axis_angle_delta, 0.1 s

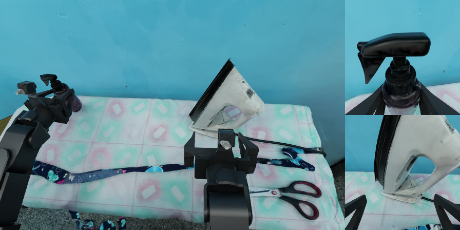R 449 -213 128, 95 2 -32, 2 -100 0, 99. L 589 226 103, 97 -14 -18, -14 -99 1, 43. Camera 239 -159 560, 52 10 -85, 8 -99 -7

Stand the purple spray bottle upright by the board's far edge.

right position: 0.0 0.0 0.0
left position: 0.1 1.1 -2.3; rotation: 0.26 0.80 0.55 1.9; gripper: 3.6
